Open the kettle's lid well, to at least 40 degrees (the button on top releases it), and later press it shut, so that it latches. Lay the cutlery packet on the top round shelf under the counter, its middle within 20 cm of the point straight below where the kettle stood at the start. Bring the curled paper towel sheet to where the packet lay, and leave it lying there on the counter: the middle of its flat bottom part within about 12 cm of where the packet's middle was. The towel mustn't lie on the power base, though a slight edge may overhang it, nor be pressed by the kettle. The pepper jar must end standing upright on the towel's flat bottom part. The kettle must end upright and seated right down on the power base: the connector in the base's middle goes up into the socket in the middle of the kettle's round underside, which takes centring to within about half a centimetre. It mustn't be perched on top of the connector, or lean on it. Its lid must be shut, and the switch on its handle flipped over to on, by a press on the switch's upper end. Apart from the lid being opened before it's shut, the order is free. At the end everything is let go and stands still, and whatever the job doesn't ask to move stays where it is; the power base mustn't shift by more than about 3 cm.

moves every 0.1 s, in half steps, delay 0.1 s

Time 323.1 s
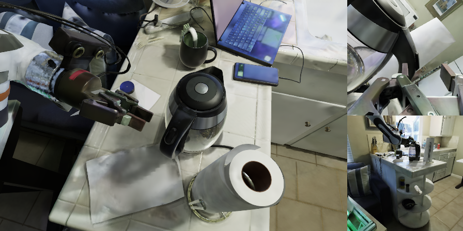C563 R488583288589517459482428433054e329523296

R449474498508506485527
R451474497508506485519
R452474496507506487509
R458470493503504489500
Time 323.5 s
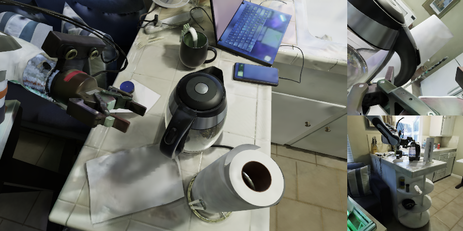C563 R485584289590515458478432430086e327522296

R462468493501504490500
R466466491500504491500
R468466492501504493500
R470466491499504494500
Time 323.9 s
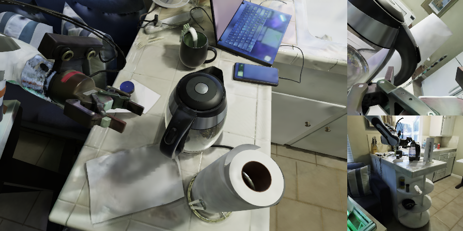C563 R484584289590514458477434429086e326521296

R470466491499504494500
R473470492499502494500
R479478495
R486486496
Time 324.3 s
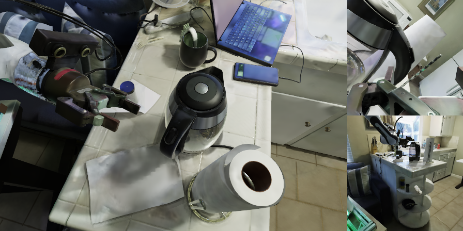C563 R481581289589512457475434429086e323520296

R494496497
hold
R506504499
R509504500
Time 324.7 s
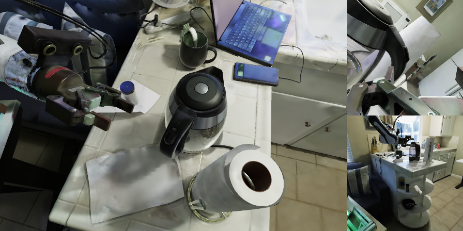C563 R479580288589511457474434429086e321519295

R509502500
R509502500
R509502500
R509502500
R509502500
R509502500
R507500501
R507500501
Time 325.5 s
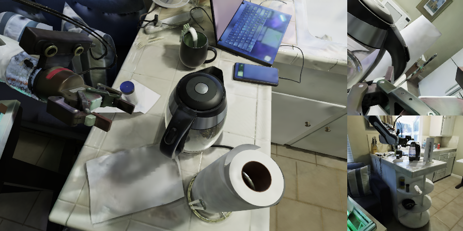C563 R479580288589511457474434429086e321519295

R505500502
hold
hold
hold
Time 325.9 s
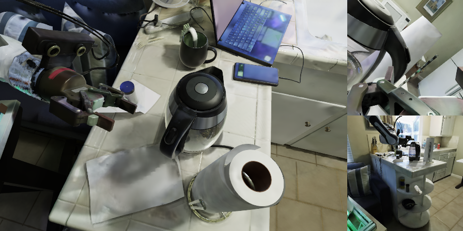C563 R480580288589511457474434430086e322520295

hold
hold
hold
hold
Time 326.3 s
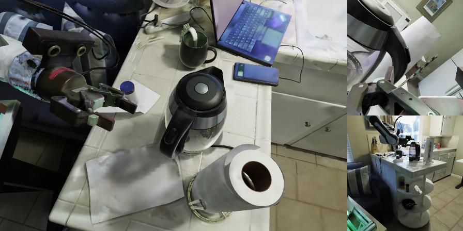C563 R480580288589511457474434430086e322520295

hold
hold
hold
hold
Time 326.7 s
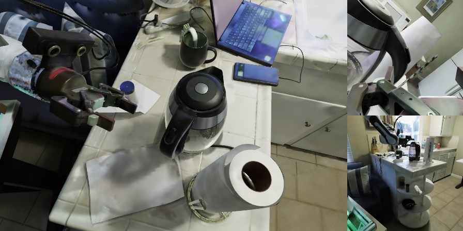C563 R480580288589511457474434430086e322520295

hold
hold
hold
hold
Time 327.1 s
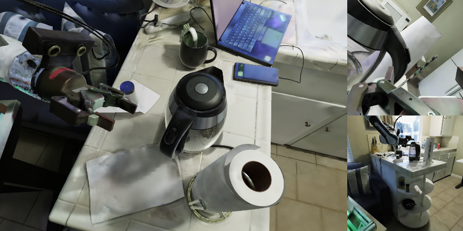C563 R480580288589511457474434430086e322520295

done
